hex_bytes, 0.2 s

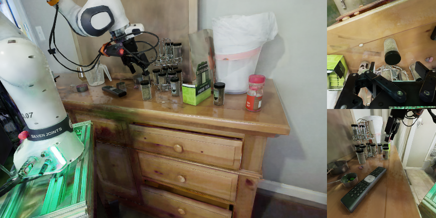R -126 208 795, 21 95 25, -75 -1 66, 87. Camera 341, -4 45 89, 100 9 0

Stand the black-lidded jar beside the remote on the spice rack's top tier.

800802808800800800000
